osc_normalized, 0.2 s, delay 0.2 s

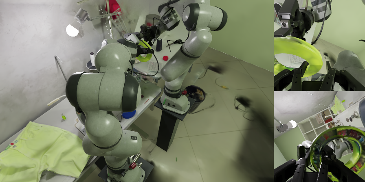R 275 -298 430, 4 100 1, -42 3 -91, 33. L 192 -280 393, -25 -84 -48, -90 3 42, 57. Camera -279 510 1064, 39 -53 -75, -81 -58 0

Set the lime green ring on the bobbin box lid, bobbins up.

[0.005, -0.054, -0.023, -0.034, 0.010, -0.011, 1.00, 0.003, 0.064, 0.000, 0.002, -0.004, -0.021, -0.42]
